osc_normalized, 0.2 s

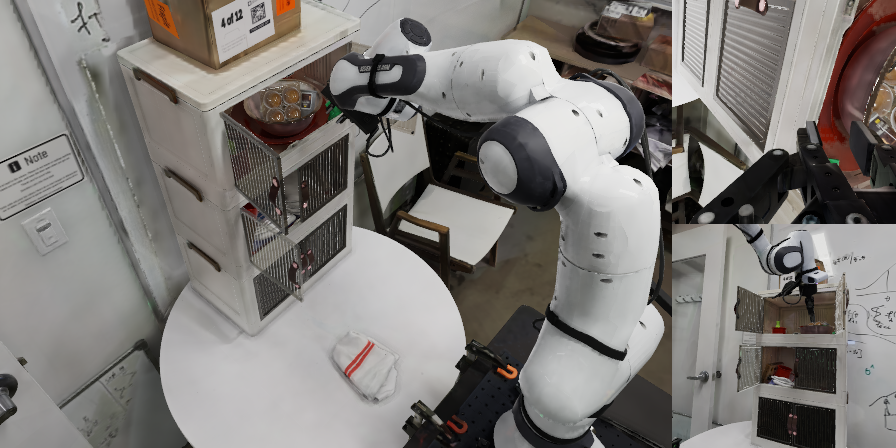R 728 -217 651, 58 -1 -81, 79 24 56, 28. Camera 5 539 1357, 48 -50 -72, -72 -69 0

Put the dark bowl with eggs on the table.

[0.041, 0.003, -0.005, 0.000, 0.000, 0.000, 0.35]
